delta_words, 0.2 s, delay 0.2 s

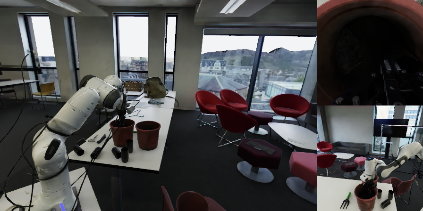R -301 560 1243, 0 100 -1, -10 -1 -99, 6. Camera 735, 1 28 96, 100 -3 0

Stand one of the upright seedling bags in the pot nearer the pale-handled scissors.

R left 5 down 15 near 2 tipaway 1 cw 1 close 5
